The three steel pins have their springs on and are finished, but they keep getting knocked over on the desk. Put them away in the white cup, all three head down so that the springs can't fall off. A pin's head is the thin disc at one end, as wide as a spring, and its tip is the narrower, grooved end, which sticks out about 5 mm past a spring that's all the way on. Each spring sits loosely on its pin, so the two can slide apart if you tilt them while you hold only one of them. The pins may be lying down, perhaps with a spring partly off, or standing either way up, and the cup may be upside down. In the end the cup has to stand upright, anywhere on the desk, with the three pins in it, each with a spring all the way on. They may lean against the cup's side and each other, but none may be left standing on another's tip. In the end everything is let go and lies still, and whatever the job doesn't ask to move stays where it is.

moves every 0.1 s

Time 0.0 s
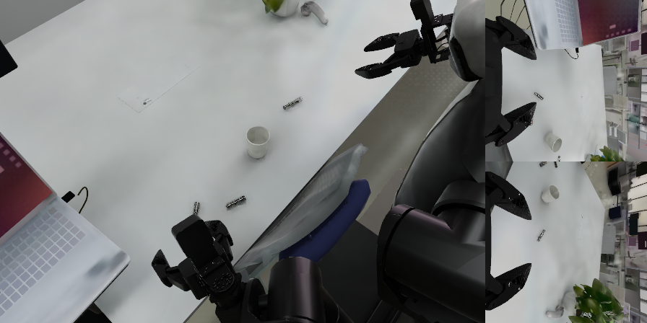C558 R578680448427560532541501591093e660668363 L469680322454559567582498557093e566668253

L500503504500506500460
L500506508499511500460
L498519510498514500460
L498529515499516500460
L499543519498517498473
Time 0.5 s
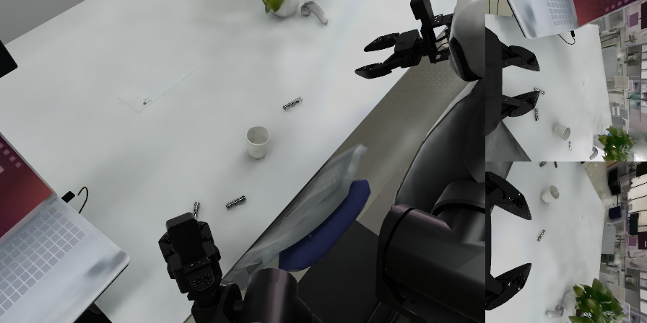C558 R578680448427560532541501591093e660668363 L468688329471559575593500537040e560666249

L500549522498518498483e475492485
L499550525499519499494e470493489
L498553522498519500500
L500549522498517499500
L500544520498514499500
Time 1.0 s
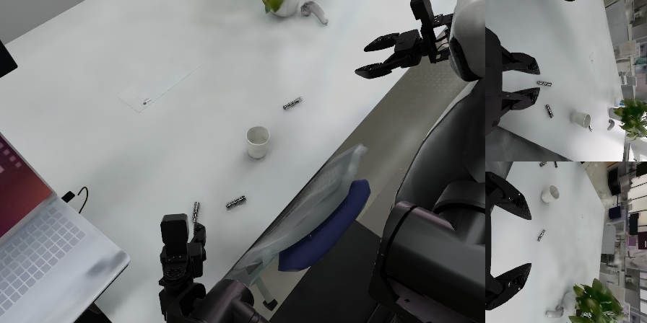C558 R578680448427560532541501591093e660668363 L468712341496561579600500505030e546664247

L499536517499512499500
L499532513499511499500
L499524510499508500500
L499520507499505500500
L500510504
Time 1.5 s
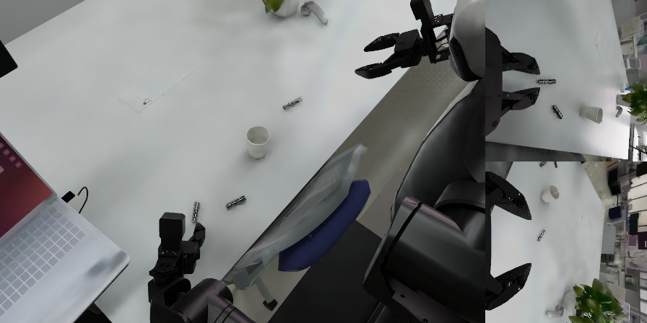C558 R578680448427560532541501591093e660668363 L468725346508562578600500490030e536664252

L500504501
hold
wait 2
L500502502
L500504503
L501504503
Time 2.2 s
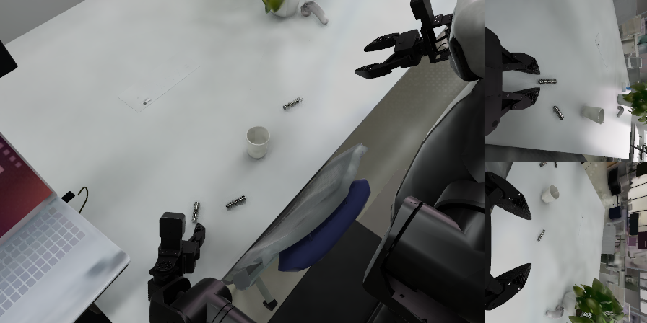C558 R578680448427560532541501591093e660668363 L468726347508562578599500490030e536664253

L501504503
L501505503
L501504503
L501504504
L501504504500499500500
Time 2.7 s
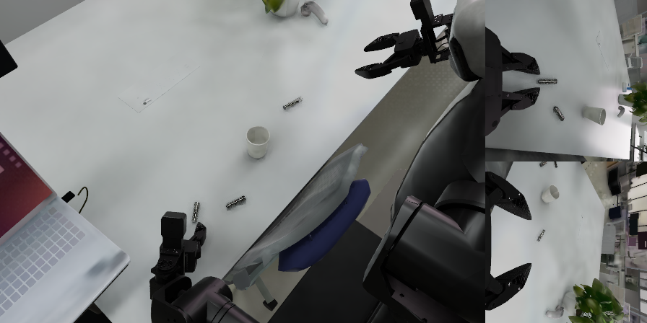C558 R578680448427560532541501591093e660668363 L468728348508562578600500490030e536665254

L501504503
L502505503
L501506504
L501504504
L501503502
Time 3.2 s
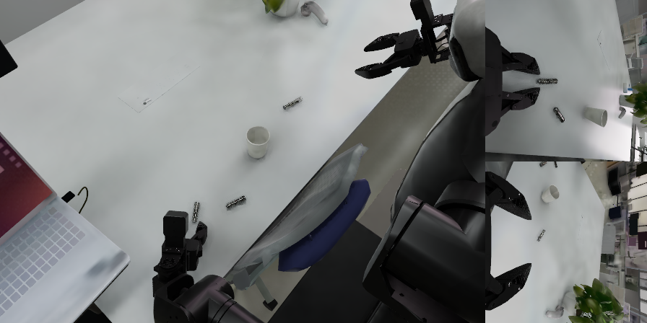C558 R578680448427560532541501591093e660668363 L469730349507562578600500491030e536665256

L500503501
L500504501
L500504501
L501504501
L500504501
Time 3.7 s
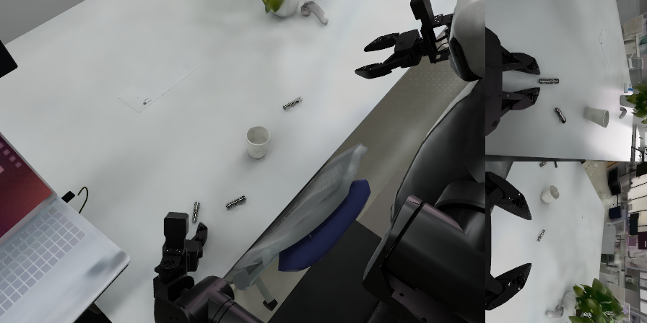C558 R578680448427560532541501591093e660668363 L469732349507562578600500491030e536665256

L500503501
L500503501
L501505500
L500500500
L500500500500500500500
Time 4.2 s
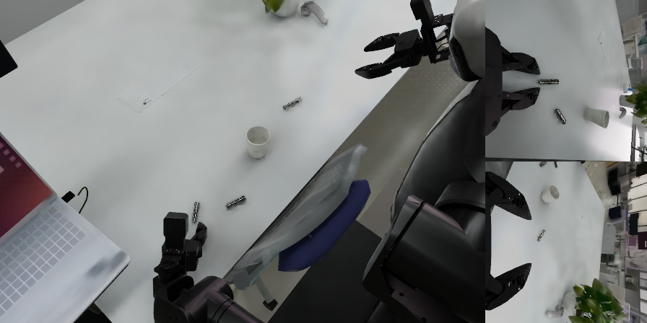C558 R578680448427560532541501591093e660668363 L468732350507562578600500491030e535666257

hold
hold
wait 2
L501500499
L502499499499499499500
L502499499
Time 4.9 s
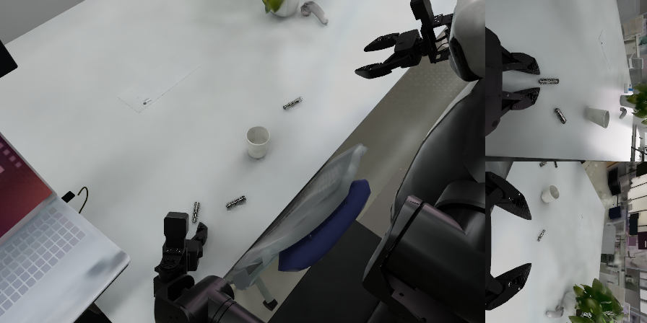C558 R578680448427560532541501591093e660668363 L469732350507562578600500491030e535666256

hold
hold
hold
L500500499501499500471
L500500499501499500471
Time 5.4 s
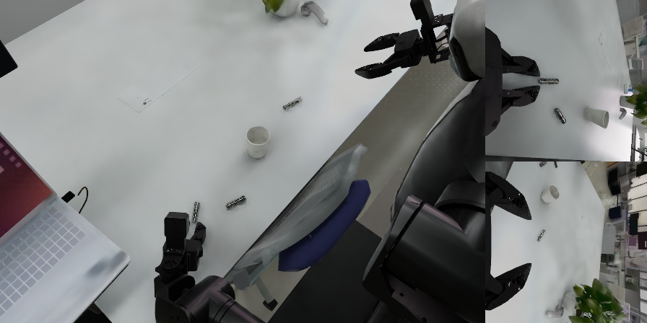C558 R578680448427560532541501591093e660668363 L469732350507562578600500491020e536666256

L501500500500500500481
L500500500500500500492
L500500500500500500492
L500500500500500500492
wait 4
L501489502
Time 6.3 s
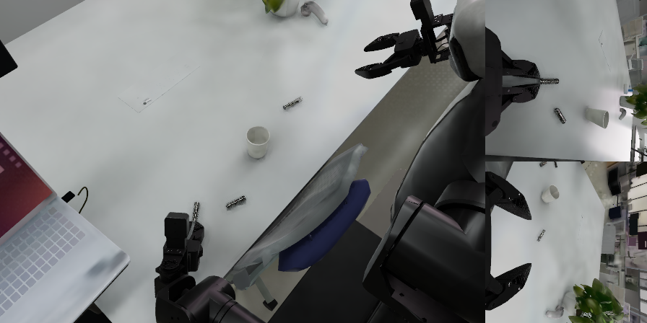C558 R578680448427560532541501591093e660668363 L469731349507562578600499492010e536666256

L502477503
L503466508500502502491
L506463511499503503491
L509465516496507508491
L512469518493511512491
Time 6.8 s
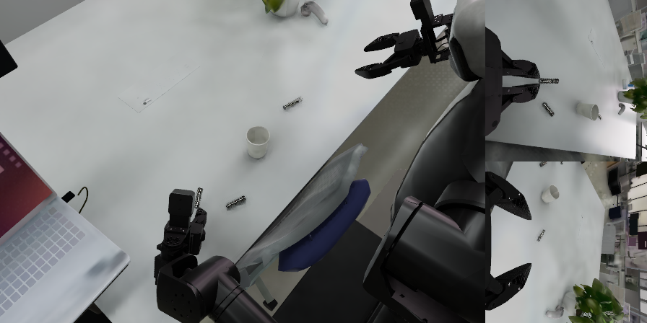C558 R578680448427560532541501591093e660668363 L472716354507566574599506485010e535664253

L516471524491515515491
L518471528491517518491
L520474531490519519491
L521478531489519519491
L520480531489519520491
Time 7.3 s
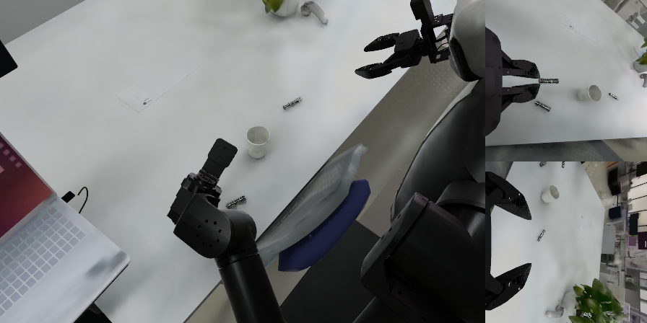C558 R578680448427560532541501591093e660668363 L480705367503581558583530453010e523659257

L521482531489520520491
L521485531489520519491
L520486531489519519491
L520487530489519520492
L520488531489520520492
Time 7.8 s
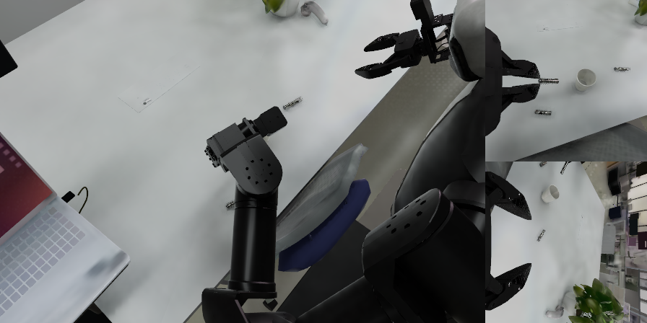C558 R578680448427560532541501591093e660668363 L490698380489591541548541423010e510655272

L520491531489520519491
L519491530489519519491
L519492529488519520492
L518492529488519520491
L517494529489518519491
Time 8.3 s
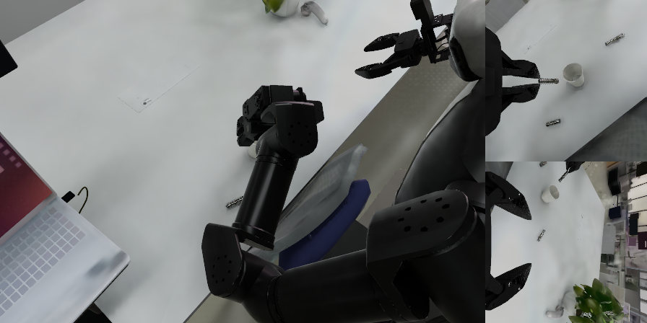C558 R578680448427560532541501591093e660668363 L498695393470591529509533406010e506651290

L516494528489518519491e494482540
L516495526489518519492e494480539
L513495525489518520492
L512498521490516518491
L510498518491515516491
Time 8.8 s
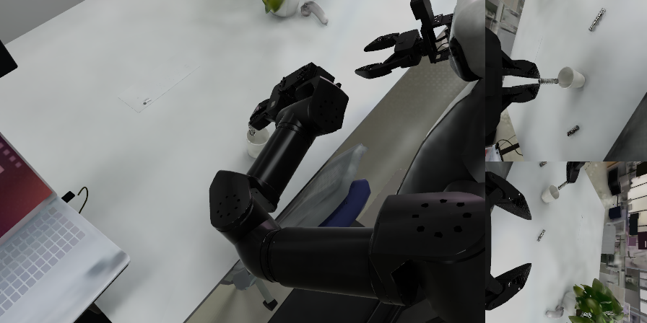C558 R578680448427560532541501591093e660668363 L505693405449582525471511405010e506643309

L507500514493511511491
L505501511496507508491
L502500506498504505491e499491509
L501499503e497492505
L498497502
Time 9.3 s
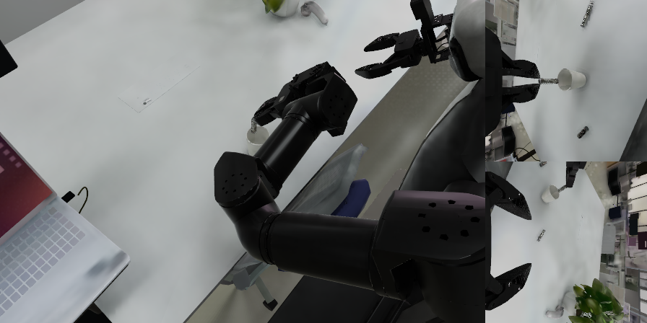C558 R578680448427560532541501591093e660668363 L508694409442577525459499409010e506640315

L499498501
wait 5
L500511502
L500521503
L501532499
L502536498
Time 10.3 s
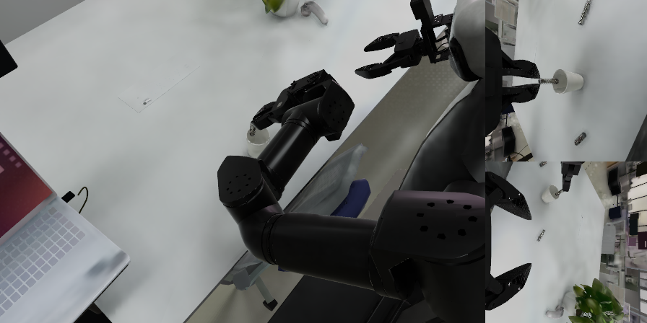C558 R578680448427560532541501591093e660668363 L507702410442577527459500409010e508642315

L502535497
L501533497
L501526498
L501520498
L502510499
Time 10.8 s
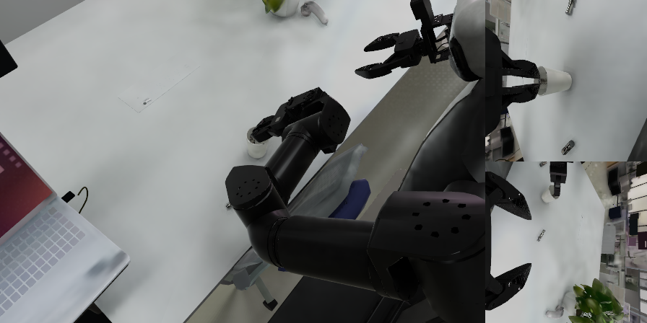C558 R578680448427560532541501591093e660668363 L507714410442577526459500409010e512646315

L501504499
L501502499
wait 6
L500500500500500500514
L500500500500500500505
hold
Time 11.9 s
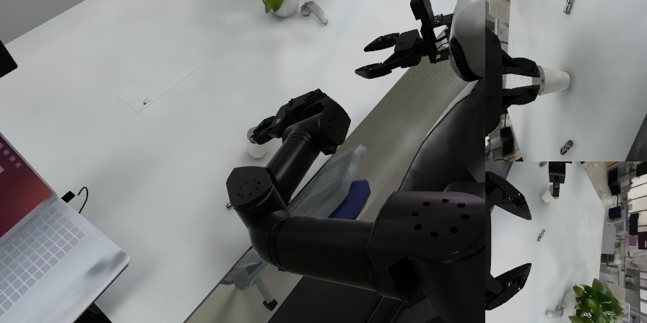C558 R578680448427560532541501591093e660668363 L508715410442577526459499409016e512646315

hold
hold
hold
L500489500
L500479500
L498480500501497495500
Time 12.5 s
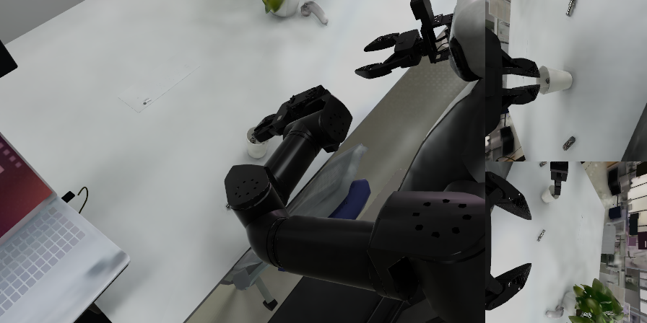C558 R578680448427560532541501591093e660668363 L508712409442577525459499409015e511646315

L496489497502494490500
L492495488502490485514
L490498481501488481514
L487501474502487478510
L485502471502486477500
